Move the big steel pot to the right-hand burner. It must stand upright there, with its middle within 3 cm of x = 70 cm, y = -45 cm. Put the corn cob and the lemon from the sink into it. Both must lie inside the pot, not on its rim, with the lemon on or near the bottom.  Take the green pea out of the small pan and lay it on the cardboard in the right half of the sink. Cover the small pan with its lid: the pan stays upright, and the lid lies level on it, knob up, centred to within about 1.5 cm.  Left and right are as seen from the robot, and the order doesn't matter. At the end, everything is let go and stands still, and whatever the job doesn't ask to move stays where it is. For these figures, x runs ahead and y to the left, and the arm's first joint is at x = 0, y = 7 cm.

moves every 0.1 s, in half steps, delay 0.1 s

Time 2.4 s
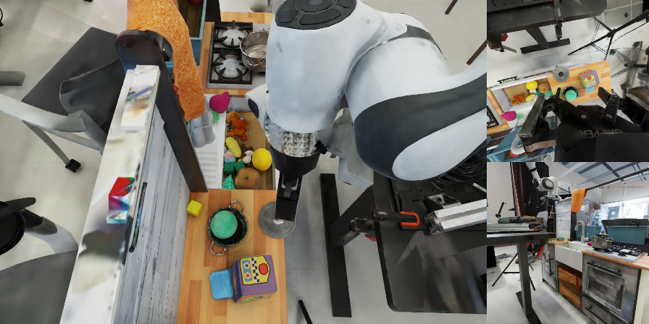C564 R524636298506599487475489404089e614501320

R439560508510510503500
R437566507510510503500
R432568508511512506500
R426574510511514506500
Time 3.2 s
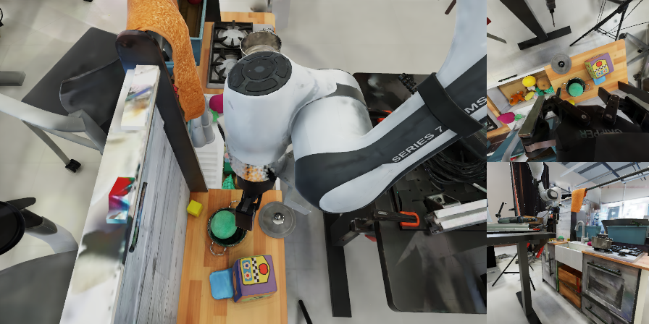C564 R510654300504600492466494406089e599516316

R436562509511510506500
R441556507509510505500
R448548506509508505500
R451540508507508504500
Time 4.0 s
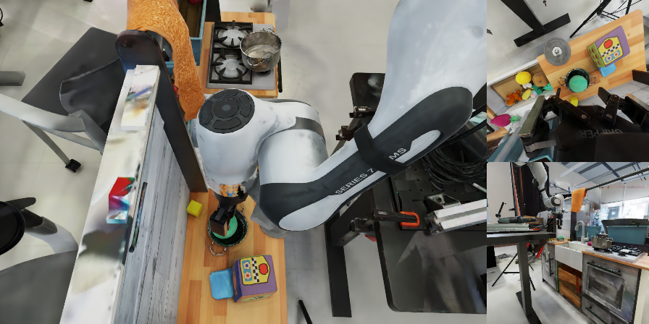C564 R499668301501600497459498409089e590530313

R475518505506504502500
R475518505506504502500
R479516506506504502500
R483512507506502502500
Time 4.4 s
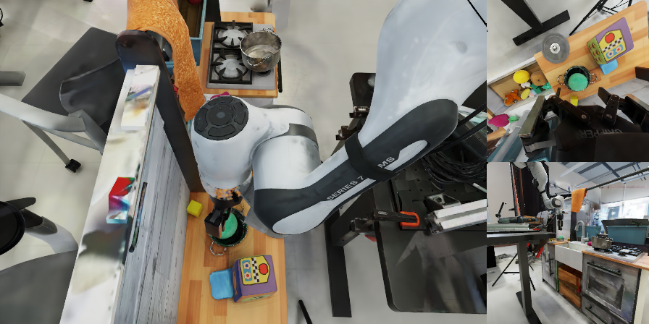C564 R496670302501600498458498409089e589533313

R486508506
R488504505
R488502505
R490500505
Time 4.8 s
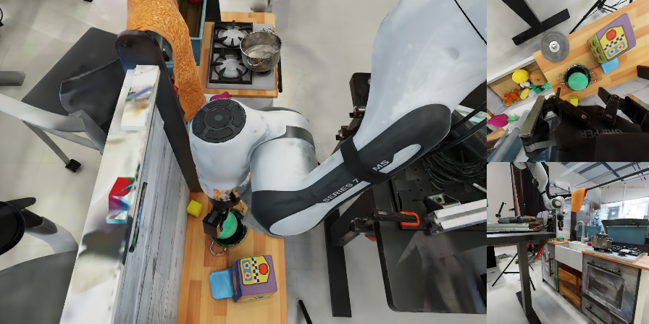C564 R496671302500600498457498410089e588534312

R492502506
R494502505
R497502501
hold
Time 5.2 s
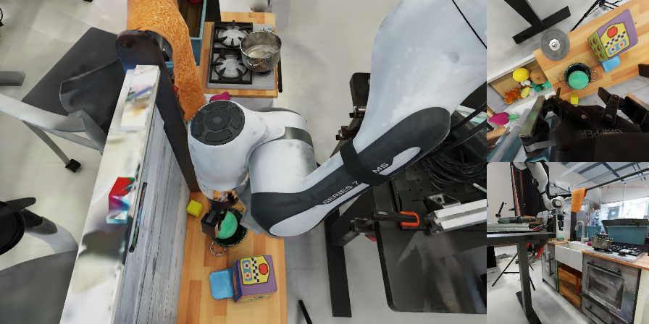C564 R495671302500600500457500410089e588535312

hold
hold
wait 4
R498526493501508498500
R494550486501516498500
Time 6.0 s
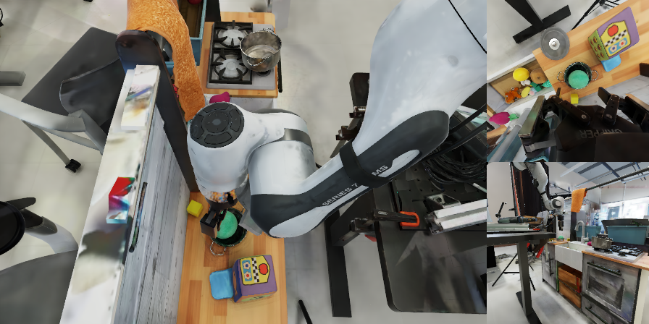C564 R494672302500600500457500410089e588536311

R494550486500516500500
R493560487500510500500
R490560491
R487556494
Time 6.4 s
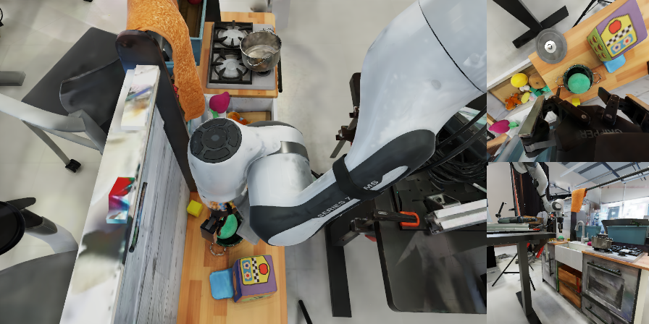C564 R495679301501600501451502413089e587540310

R487550496
R485538495
R485530495496502505500
R485526495496502505500
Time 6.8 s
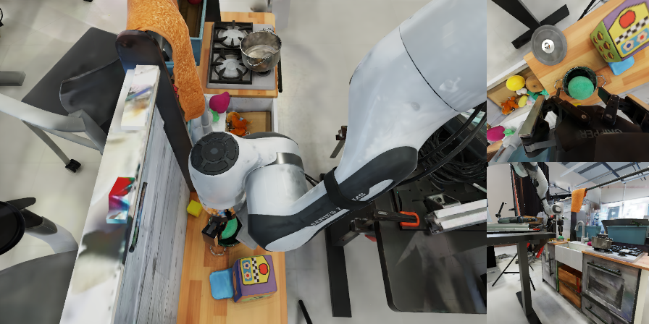C564 R495685301503600502451503413089e585546310

R487524496496502505500
R487524496496502505500
R489524496496502505500
R489524496496502505500
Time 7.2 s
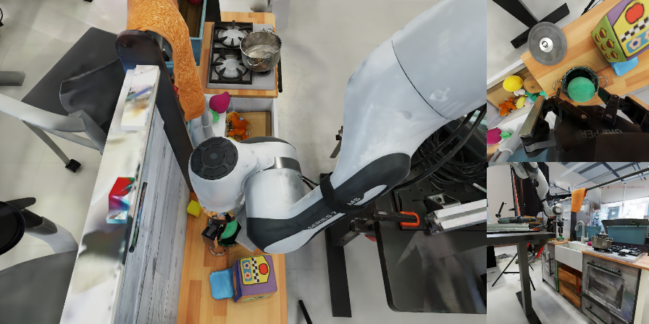C564 R495688301503600502452503413089e584549309

R489520496496502505500
R489514496496504505500
R489510496496504505500
R489506496494504505500
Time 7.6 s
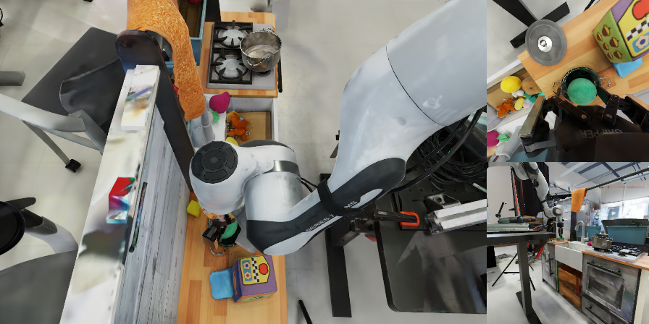C564 R495691301503600502451503413089e584551309

R489504496494502505500
R490504497494502505500
R492504498496502505500
R496504499
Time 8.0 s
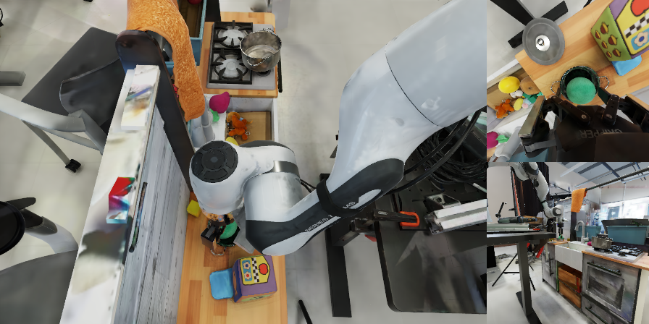C564 R494691300501600501450502413089e584551309

hold
hold
hold
hold
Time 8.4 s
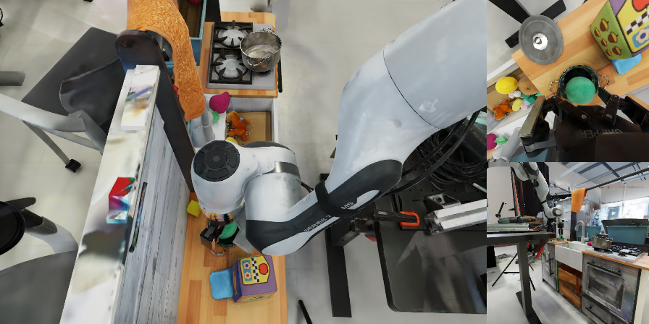C564 R493692300500600501450500414089e584552309

R503496499
R503498499
R503498499
R503498499
R503498499
R503498499
R503498499
R503498499
R503498499
R503498499
R503498499
R503498499
R502498501
R502496501
R502496501500500500460
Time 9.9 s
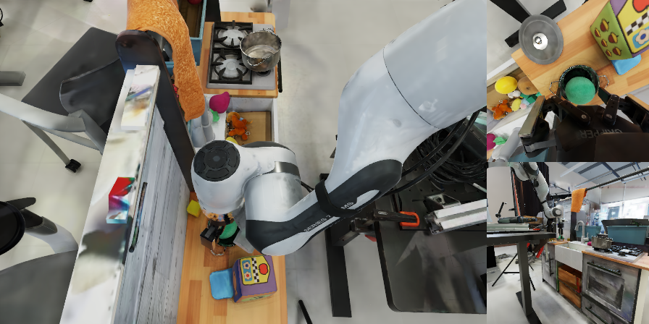C564 R493692300500600500450500413089e584552309

R502496501500500500460
R502498501500500500460
R502498501500500500460
R500500500500500500460
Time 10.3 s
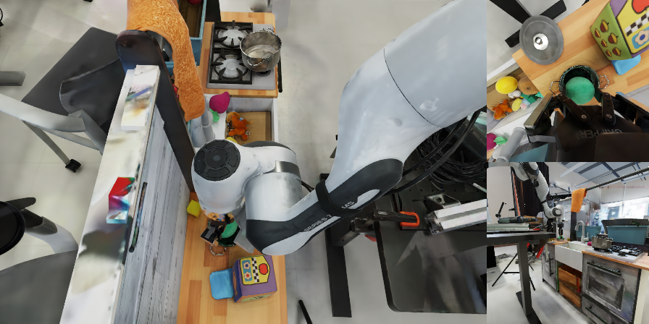C564 R493691300500600500450500413064e584551309

R500500500500500500460
R500502500500500500460
R500502500500500500460
R500500500500500500460
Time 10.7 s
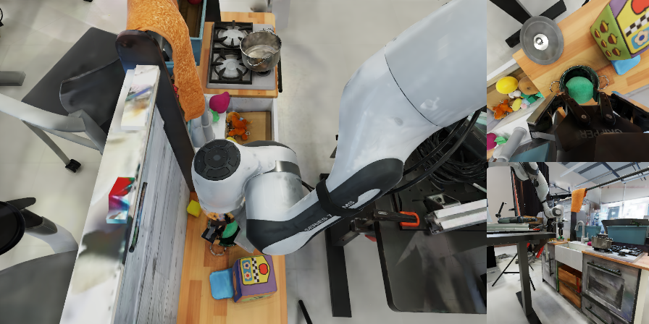C564 R494691300500600500450500413057e584551309

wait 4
R500466500
R499430502
R507394523
R517368545
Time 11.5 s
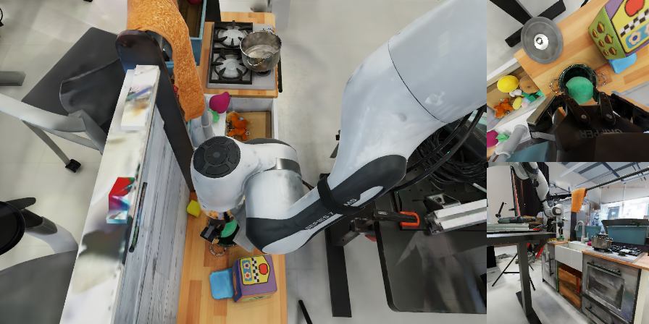C564 R493687300499600500450499413057e585548310

R533398574504498495490
R546440594504498493490
R551480602507498492490
R544502579507498492490
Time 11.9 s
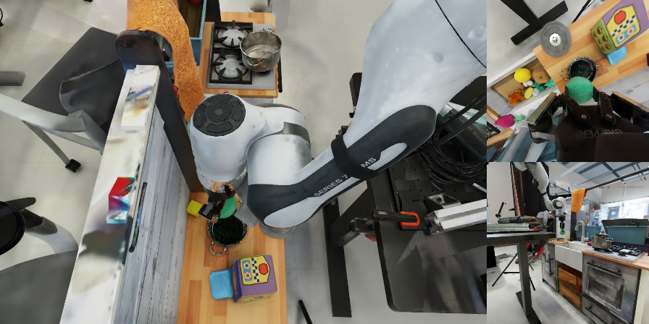C564 R494673309498600500450499413057e588536313

R535516574508498496490
R527522574509498499490
R525526581509498499490
R517520571509498499490
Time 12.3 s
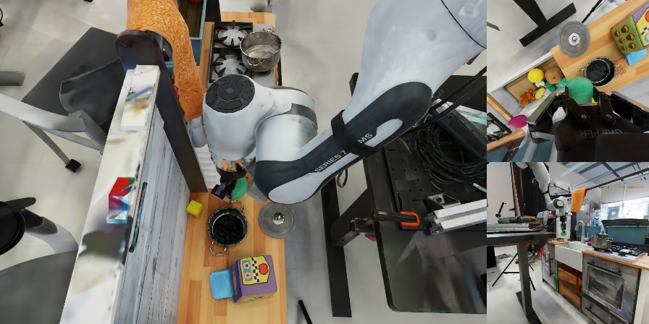C564 R500676320501600502450502413057e588534317

R516522576508498501490
R514524582508496501490
R518530590508496501490
R512528575508496501490
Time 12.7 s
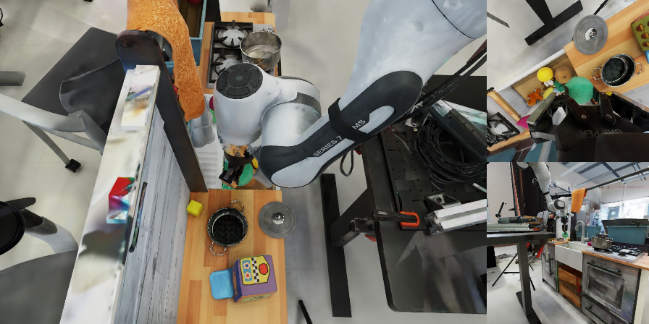C564 R504679331502600504450504413057e588534320

R511530579508496501490
R512534581511496499490
R513538590511496499490
R507534576511496499490
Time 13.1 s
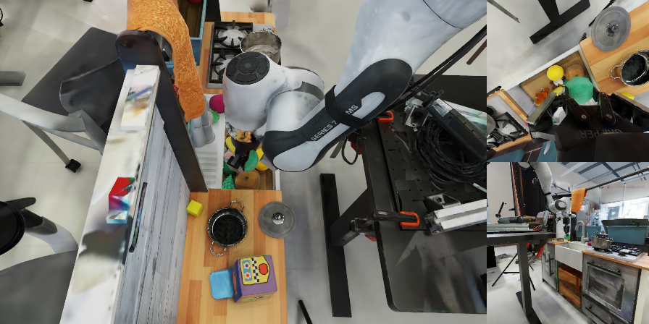C564 R508682342502600506451506413057e587534324

R509536578510496501490
R509536583510496501490
R511538592510496501490
R507532578509496499490
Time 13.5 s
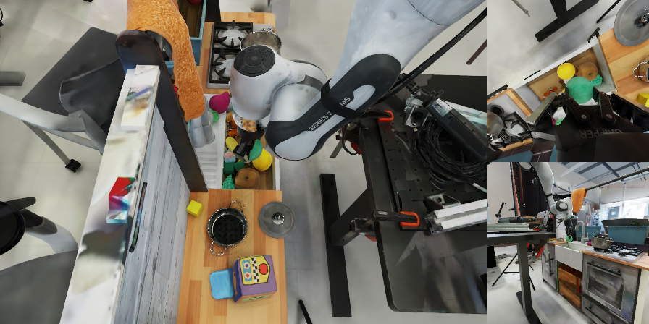C564 R511686353503600508451508413057e586537328

R508534580509496499490
R507536584511496499490
R506540592510496501490
R502536578510496501490
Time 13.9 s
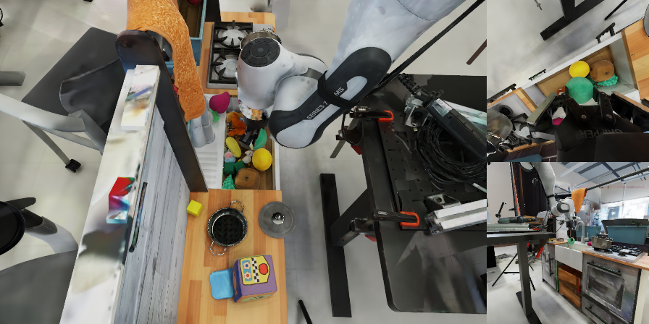C564 R515690363503599510451511413057e586539332

R504538581508494501490
R503540585511494499490
R502542593511494499490
R496538578511496499490
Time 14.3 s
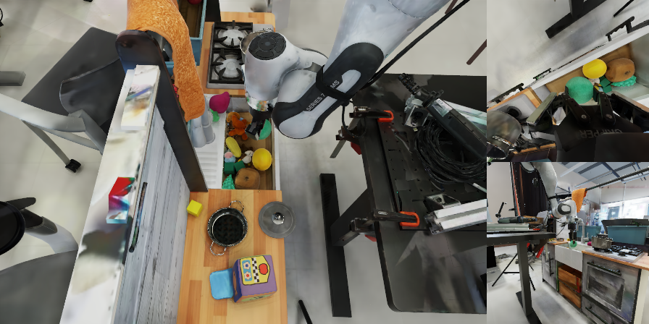C564 R519694374504599512452513413057e585542336

R494550578508496501490
R493556573508494501490
R492560571508494501490
R492558565508494501490
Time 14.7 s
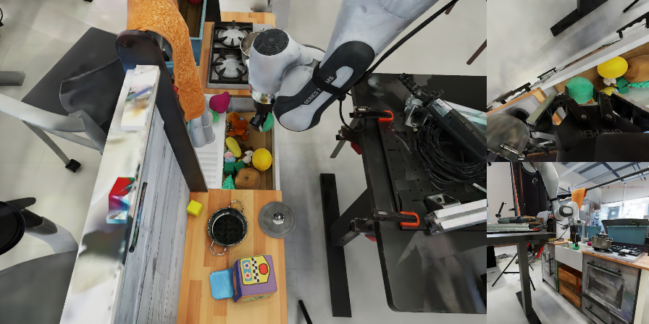C564 R522699383504599514452515414057e584547341

R486546550508496501490
R486546538506496500490
R485544529506496500490
R484542524506494500490
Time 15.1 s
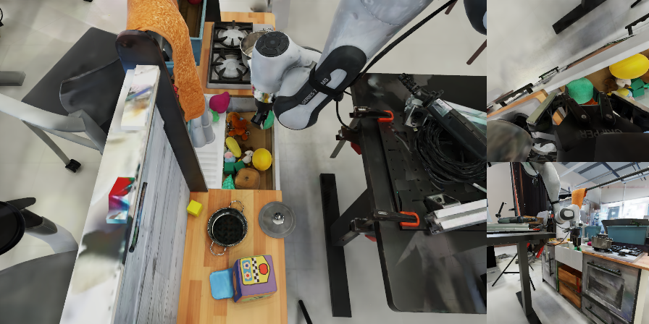C564 R523705389504599515452515414057e584552344

R484540524506494500490
R485538522504496499490
R486536525504496499490
R486536523504496499490
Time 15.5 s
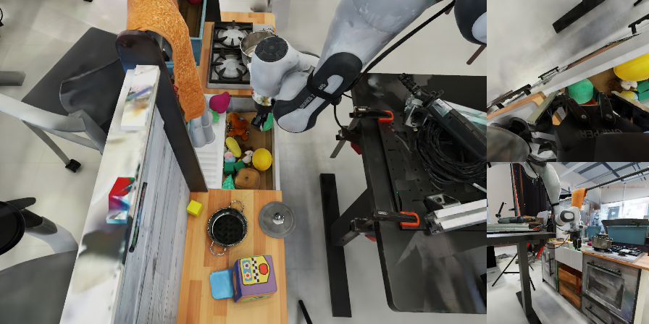C564 R523708390504599516452516414057e583555344

R486534523504496499490
R486528519504496501490
R486524517
R487518515
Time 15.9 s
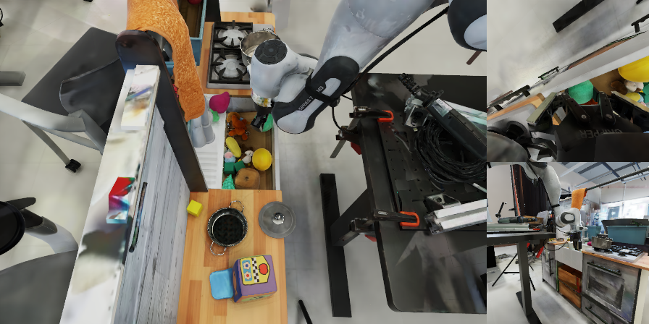C564 R523711391504599516452516414057e583558345

R485516514
R486514512
R486514512
R488514511
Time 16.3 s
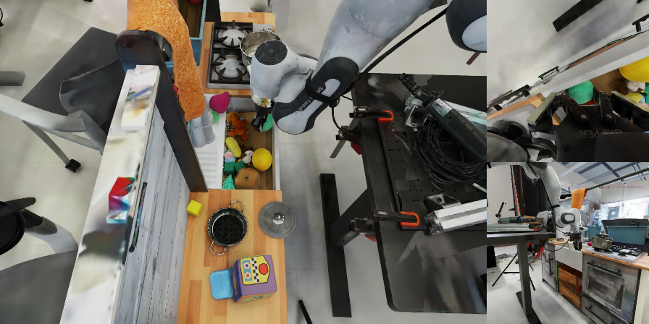C564 R522712391503599516453516413057e583559345

R491512510
R494506506
R497502503
hold
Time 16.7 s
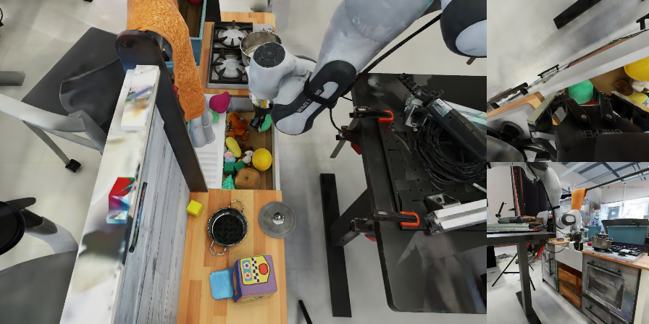C564 R521713392503598517454517413057e583561346

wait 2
R504498499
R504498499
R504498499
R504498499
R504498499
R503498499
R503498499
R503498499
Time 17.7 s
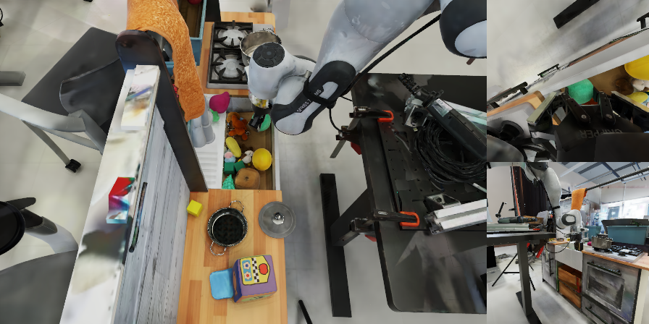C564 R521713393503598518454517413057e583562346

R503498499
R503498499
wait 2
R501498498501500498519
R501498498501500498519
R501498498501500498519
R498498499500500500512
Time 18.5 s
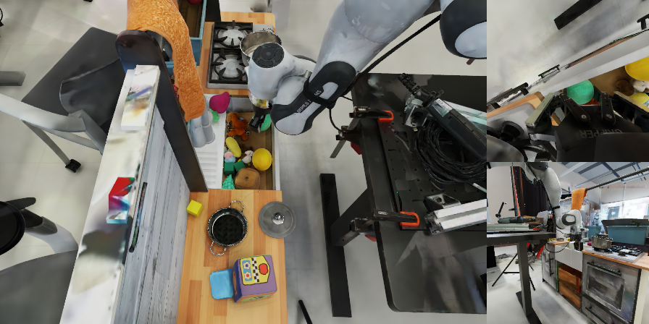C564 R521713393504598518454517413067e583562345

R496498499
R497498501
R497498501
R497498501
R498498499
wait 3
R498460493
R497422484
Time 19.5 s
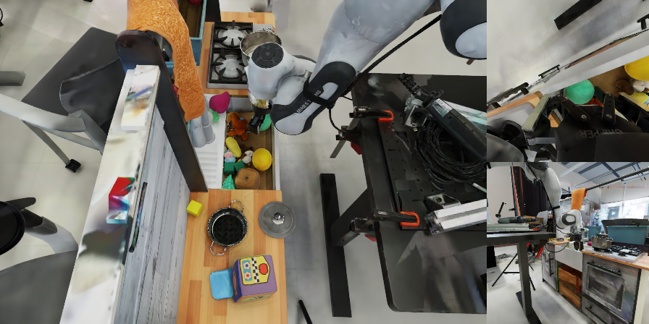C564 R521713393504598518454518413076e583560345

R499384462
R509358440
R522374419497508497500
R532398405495514496500
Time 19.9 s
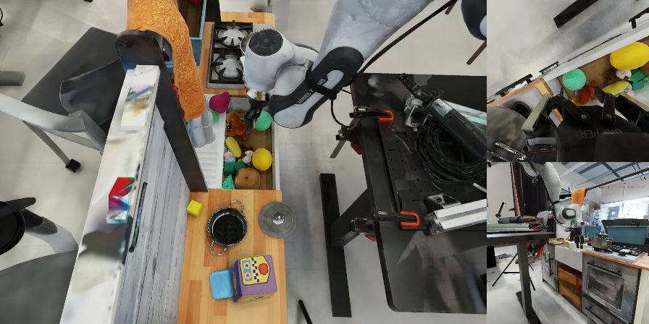C564 R517699389502598518453517413076e584551342

R539424403494520498500
R538454428494518498500
R538470428494520500500
R533480422494522500500
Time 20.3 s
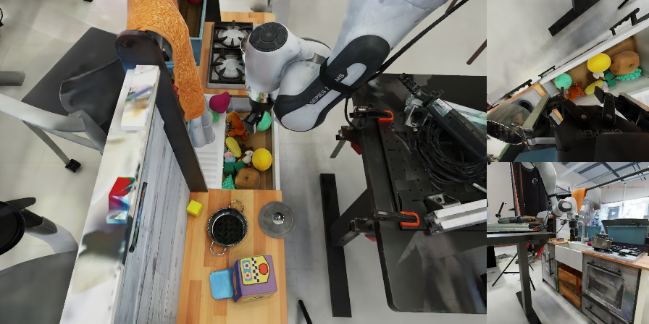C564 R518688376503599516447515416076e586538334

R530482413493526502500
R522484425495520503500
R519484420495522503500
R520482418495522503500
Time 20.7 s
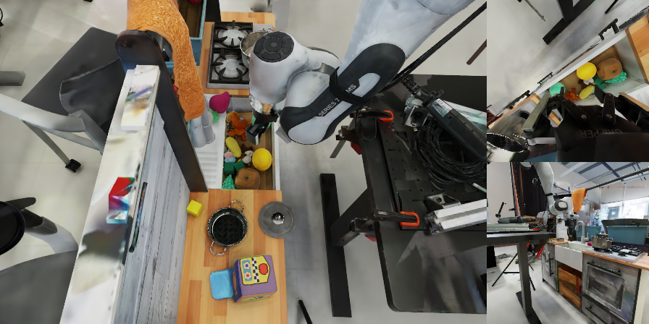C564 R521686364504599514439513422076e587534329

R520482412494526505500
R519484428495520503500
R517482426494522505500
R517482421494524505500
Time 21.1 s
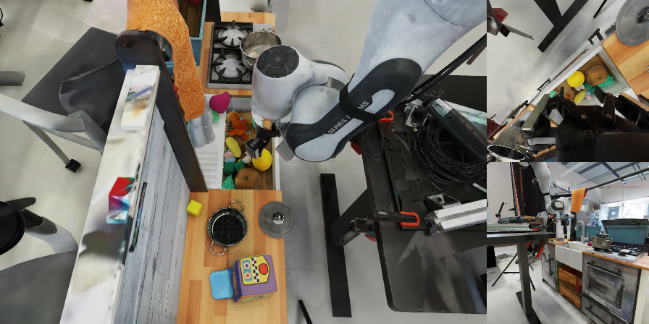C564 R522685352504599511431511429076e589531323

R517482413492526504500
R515484427494520505500
R517484421494520505500
R518484418492524504500
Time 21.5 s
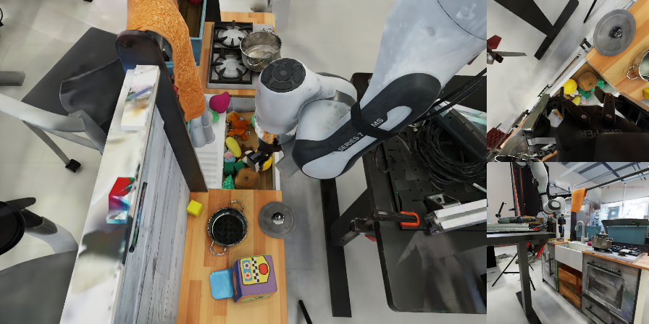C564 R523683341504600509424509436076e590529317

R516484409492526506500
R513486425492522504500
R514484423494522505500
R515484421494524505500
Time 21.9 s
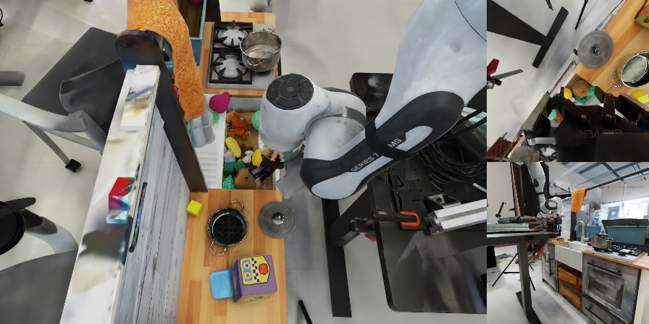C564 R524682329504600506417506444076e592527312

R514484416492524506500
R513486426494520505500
R512486437494518505500
R510488449494516505500
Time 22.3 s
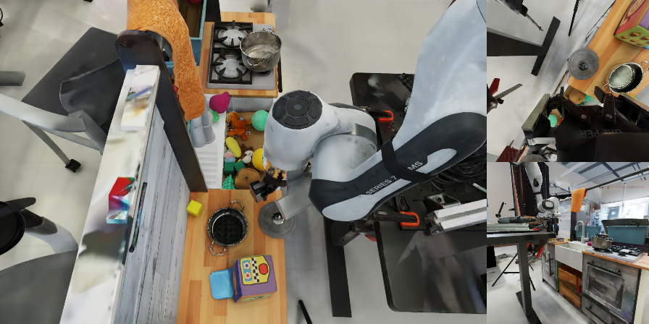C564 R525680317503600504412504453076e594525307

R509490457494516505500
R510490463494514505500
R508492469496512505500
R507492473497510503500
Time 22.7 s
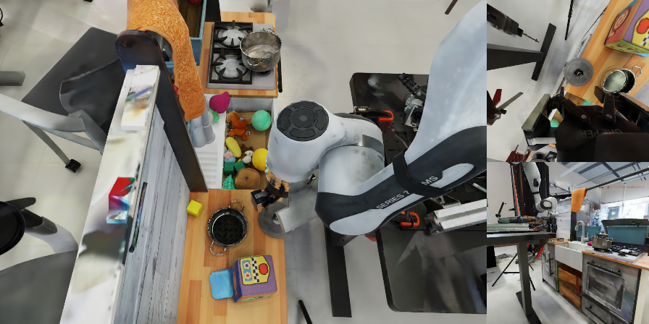C564 R526679311502600502409503458076e596524304

R506492475497508503500
R505494477497508503500
R507494477497508503500
R506494481497508503500
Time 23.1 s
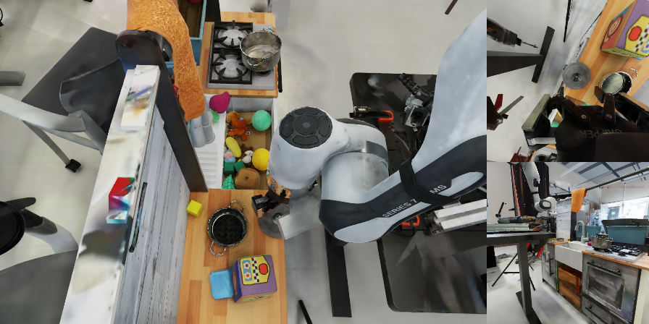C564 R526679307502600502408502461076e597524303

R507494485497506503500
R505494491497504503500
R506494495
R505496497
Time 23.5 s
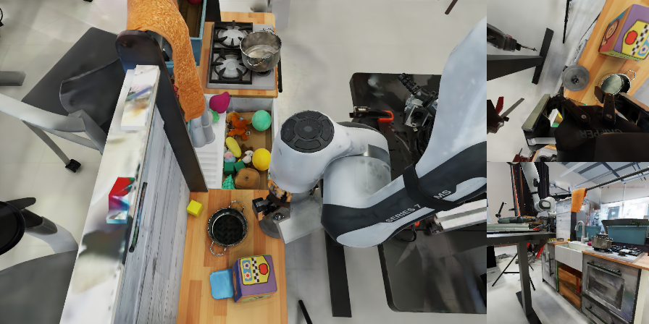C564 R527679305502600501407502462076e597523302

R503496497
R503496497
R503496497
R503496497
hold
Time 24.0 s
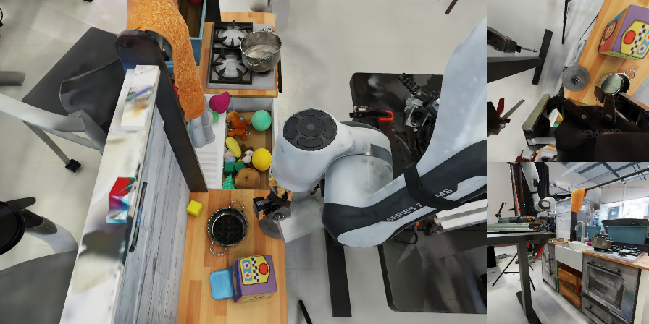C564 R527678305501600500407501464076e597523302

hold
hold
hold
hold
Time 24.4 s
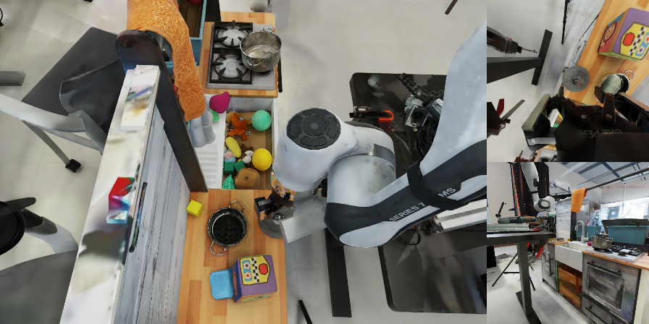C564 R527678305501600500407501464076e598522302

hold
R497526501500500500464
R497546501500500500464
R497560503500500500468
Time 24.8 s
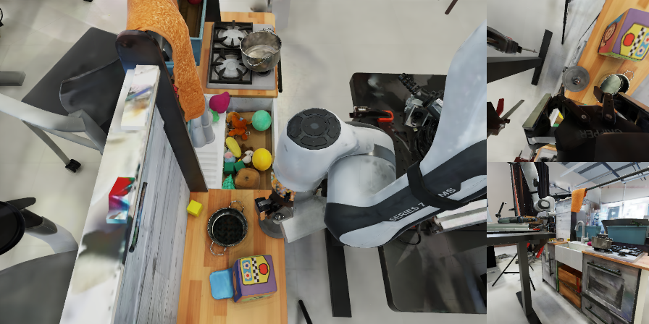C564 R527678305500600500407500463068e597523302

R494566505500500500477
R490564505500500500486
R484556503500502500495
R480548502
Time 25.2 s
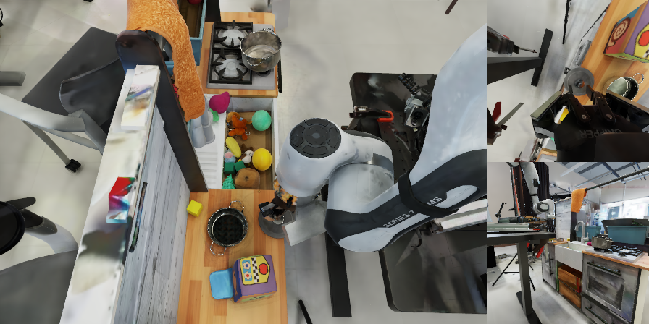C564 R529684305501600500407501463040e595526302

R479542500
R481540500
R483540501
R483540501
